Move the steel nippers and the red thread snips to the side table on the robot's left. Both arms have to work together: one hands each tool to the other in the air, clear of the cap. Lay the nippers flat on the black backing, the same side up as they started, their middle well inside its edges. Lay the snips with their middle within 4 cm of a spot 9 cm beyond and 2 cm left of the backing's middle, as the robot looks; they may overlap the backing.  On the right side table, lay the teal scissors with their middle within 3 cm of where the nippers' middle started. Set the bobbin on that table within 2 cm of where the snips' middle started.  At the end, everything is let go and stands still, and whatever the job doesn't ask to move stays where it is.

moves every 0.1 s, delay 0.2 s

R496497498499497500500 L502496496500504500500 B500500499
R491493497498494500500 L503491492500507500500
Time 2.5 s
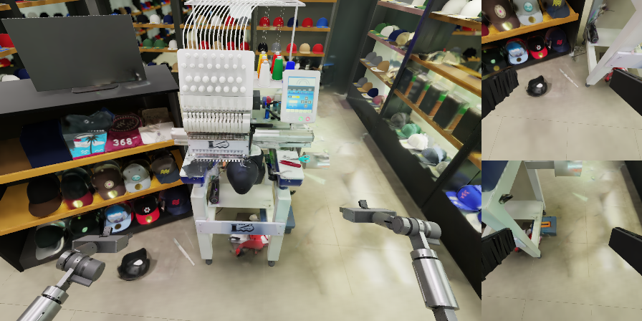C539 R626702422499567574600502500096e632667286 L368722400501568573600499500096e363670262 E500539

R487489496497491499486 L504485487500512501460
R483485494496488499486 L506480484500516501460
R482484494495488499500 L505479482500517500464
R483484494496488499500 L506480482501517500474
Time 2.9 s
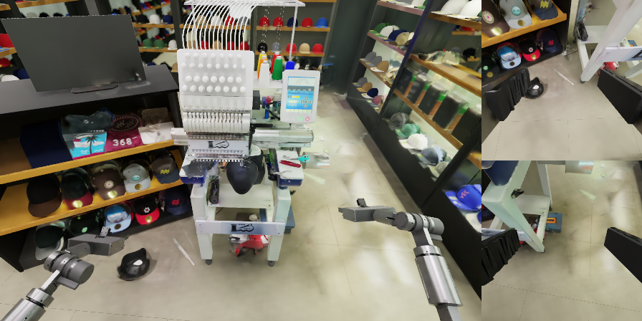C539 R621699420490570571599502512085e635666288 L370716395512568572599499485065e352667260 E500539

R482483495496487499500 L505480482501516501492
R482484495496487498500 L505479482500516501500
R482484495496488498500 L506479483500517501500
R482484494496488498500 L505479483501517501500
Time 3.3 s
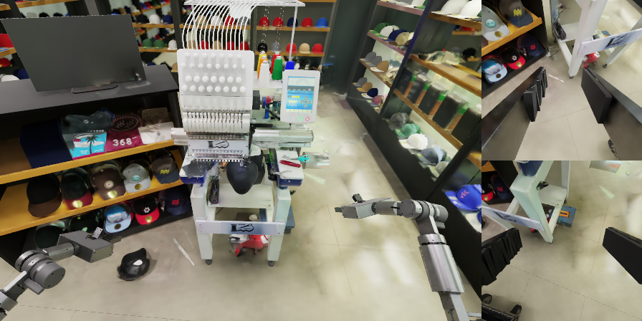C539 R614693417480575563596502529083e639664294 L373708388528568568593498463036e332659257 E500539

R482483495497487497500 L505480482501516501500
R482484495497487497500 L505480482500516501500
R482483495497488498500 L505479483500517501500
R482484494496488497500 L505480483500517501500
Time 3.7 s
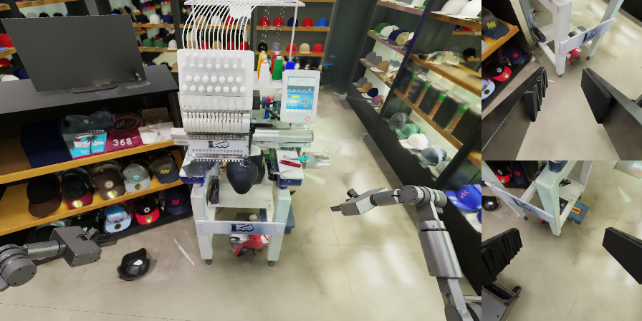C539 R606686414471580553588501547083e640661302 L377699380545567559580499440035e313646260 E500539

R482484494496488497500 L505480483501516500500
R482483495497487497500 L505479483501516500500
R482484495498487496500 L505479483500516501500
R482484495498488497500 L505478484501516500500
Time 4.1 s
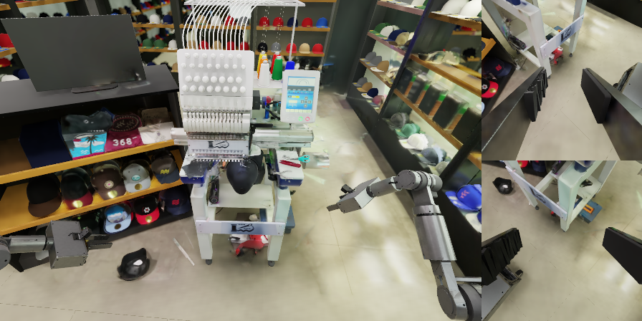C539 R597678410464585540576501565083e638655313 L380689371560567543559499420035e297629266 E500539

R481484494497488497500 L506478484501516500500
R481484494497487496500 L506479484500516500500
R481484494498487496500 L506478484501516500500
R482484494498488496500 L506478485501516500500
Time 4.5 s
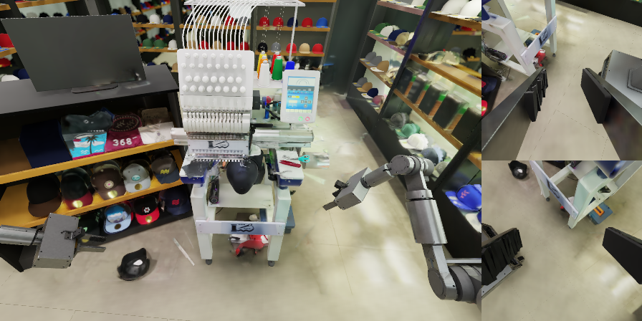C539 R590673408463588530564501577083e636651321 L383681363568568529540499408035e292621271 E500539

R482484494498487496500 L506478484501516500500
R481483495499487496500 L507478485501516499500
R485487496499490496500 L505483488500513499500
R489491497499493497500 L504486494501509500500
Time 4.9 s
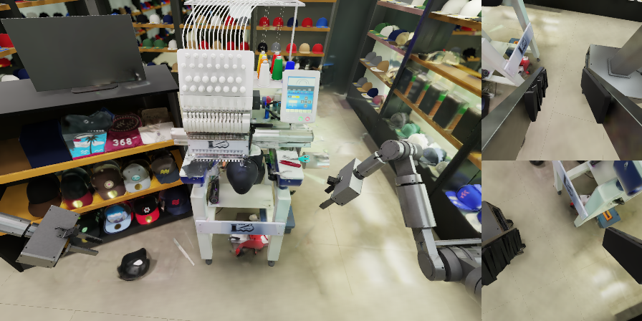C539 R581665404464591518545500589083e631644330 L386670354574567508511499401035e292619276 E500539

R494495499500497499500 L502494497501504500500
L501498501
hold
hold
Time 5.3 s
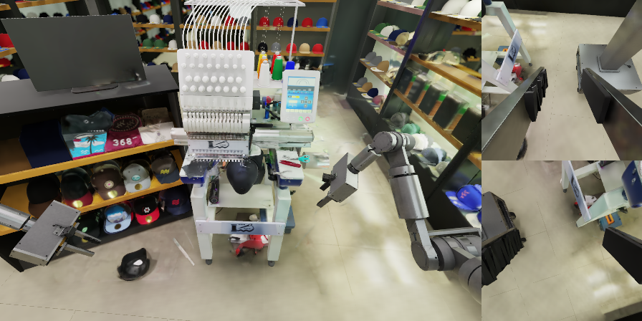C539 R577661403465593514537500593083e627640335 L387666351574567500501500400035e293619280 E500539

hold
B505500500
B510499500
B515499500
B519498500
B520498500
B521498500
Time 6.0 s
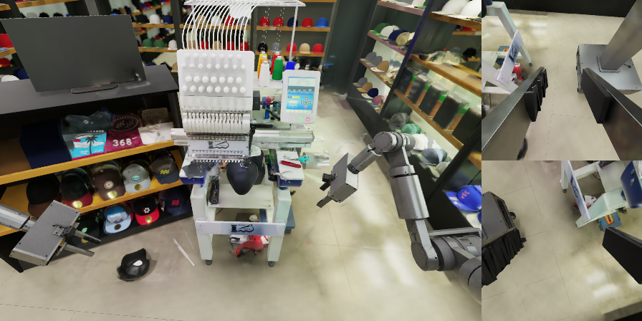C539 R577663399465593514538500593083e628642331 L388668347574567500500500400035e293621277 E500539

B521497500
B522497500
B522497500
B522497500
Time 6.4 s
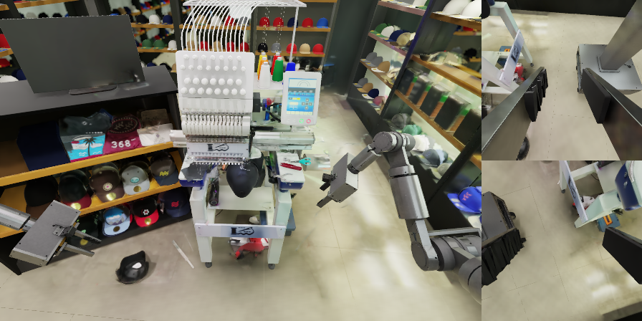C539 R578664397465593514538500593083e628643328 L388668345574567500500500400035e294622275 E500539

B522497501
B522497501
B522497500
B522497500
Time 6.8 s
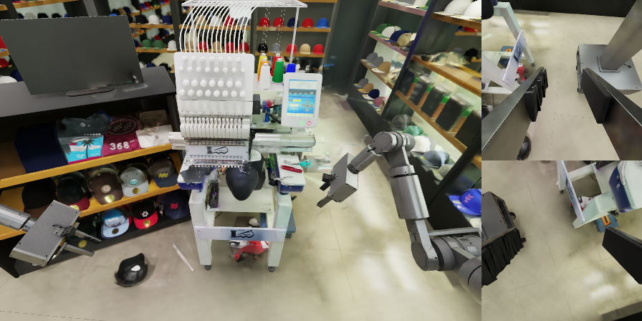C539 R575667400465593514537500593083e626646331 L386672347574567500501500400035e292625276 E500539

B522497500
B521497500
B521497500
B521497500
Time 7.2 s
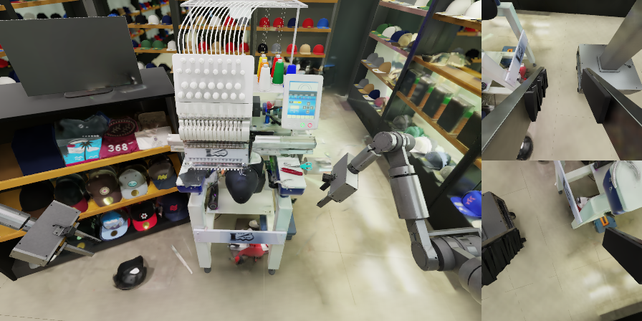C539 R580664399465593514537500593083e631643330 L391668346574567500501500400035e296622275 E500539

B522497501
B522497501
B522497500
B522497500
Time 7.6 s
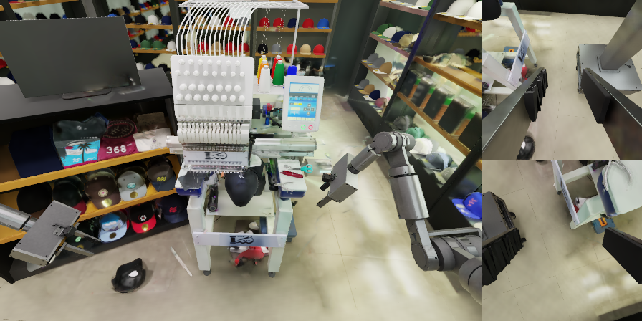C539 R574665398466593515539500592083e623644328 L383669350574567499498500400035e288622281 E500539

B522497500
B522497500
B522496501
B522496501
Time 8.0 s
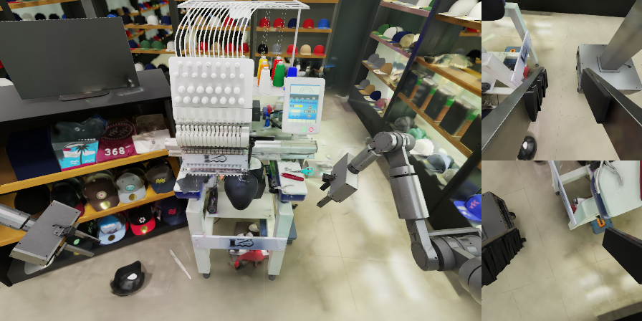C539 R577665396466593514538500592083e627644327 L387670345574567500500500400035e292623275 E500539

B522496501
B522497500
B521497500
B521497500
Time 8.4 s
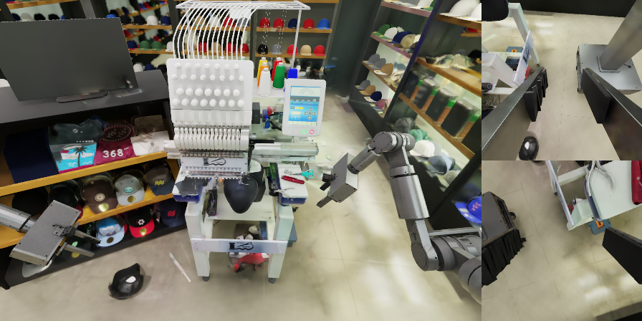C539 R581666400465593514538500593083e631645331 L391670349574567500500500400035e296624279 E500539

B521497500
B522497501
B522497501
B522497500
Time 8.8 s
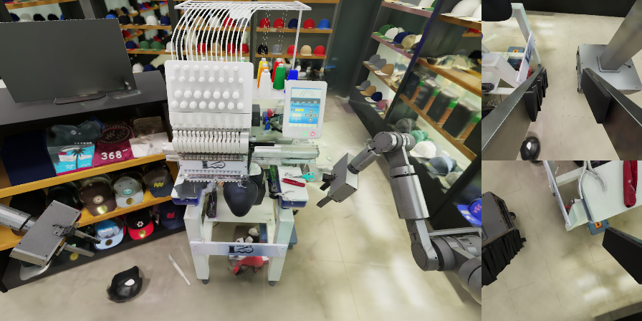C539 R576664399465593514538500593083e626643330 L386668347574567500500500400035e291622277 E500539

B522497500
B522497501
B522497501
B522497500
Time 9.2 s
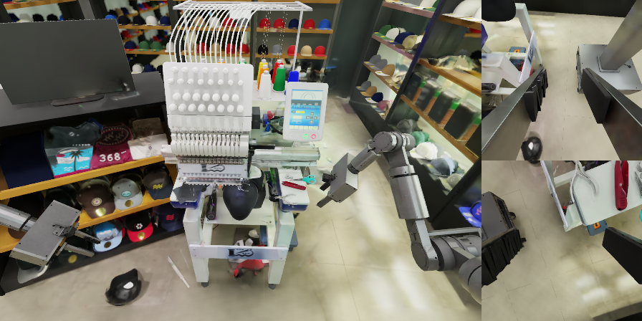C539 R578664397465593514538500593083e628643328 L388668346574567500500500400035e294622275 E500539

B522497500
B522497500
B522497501
B521497501
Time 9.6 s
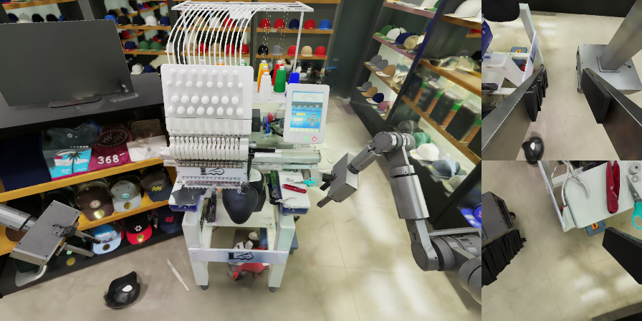C538 R574667399466593515538500592083e624646330 L384671349574567500500500400035e289625279 E500539

B521497501
B521497500
B521496500
B522496501
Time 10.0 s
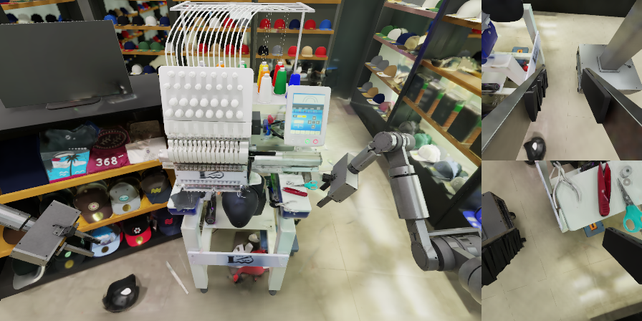C540 R576668394465593514538500593083e627647325 L387672343574567500500500400035e292626272 E500539

B522496501
B522497500
B522497500
B522497500
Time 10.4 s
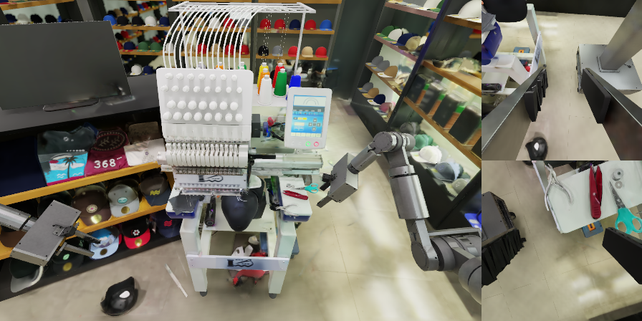C539 R577664399465593514538500593083e628643330 L388668347574567500500500400035e293622276 E500539

B522497501
B517497501
B512498500
B507498500
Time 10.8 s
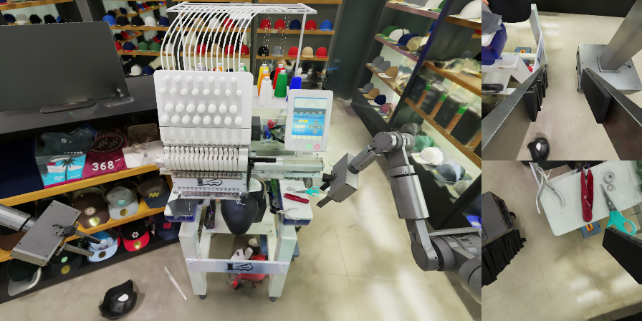C539 R574664395466593514538500592083e624643325 L384669344574567500500500400035e289622274 E500539

hold
hold
hold
hold
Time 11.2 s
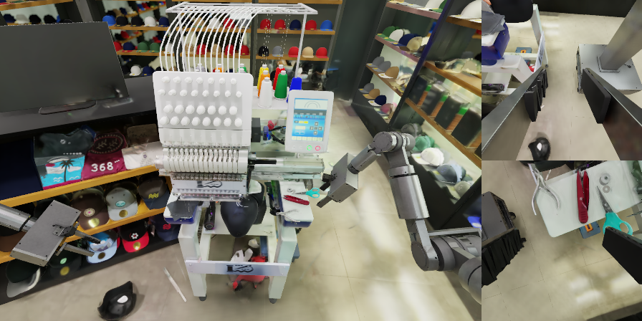C539 R583663398465593514537500593083e632642329 L393668345574567500501500400035e299621274 E500539

R487513500500495500500e494502499
R457542500500484500500e479506496
R438562495499477500500e469507494
R451550490499482500500e474505494
R480520493500492500500e489503497
R496504498
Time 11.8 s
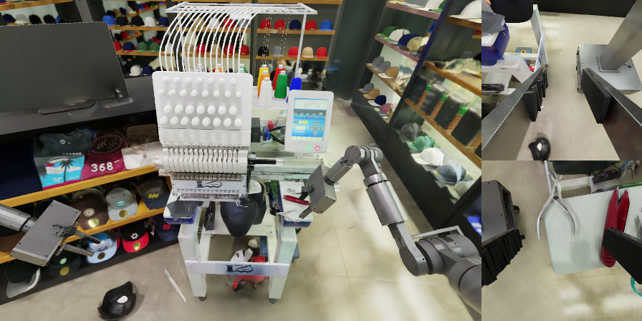C539 R564681397463593506514500599083e625644327 L393668345574567500501500400035e299621274 E500539

hold
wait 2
R502502501
R504505502
R503508501
